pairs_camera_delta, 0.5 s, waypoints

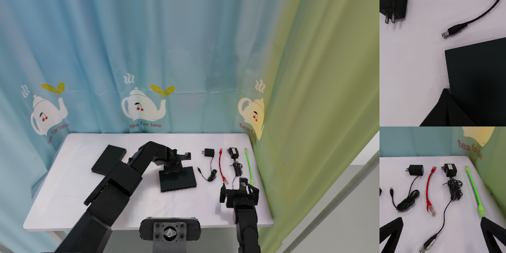R 190 244 933, 1 -40 92, 100 3 0, 99. L -45 191 1071, 47 45 76, 3 85 -52, 0. Camera 901, 3 -72 -70

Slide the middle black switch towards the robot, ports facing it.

L: position x=+10 y=+33 z=-34 rotation rx=-1.2 ry=+4.0 rz=+7.2
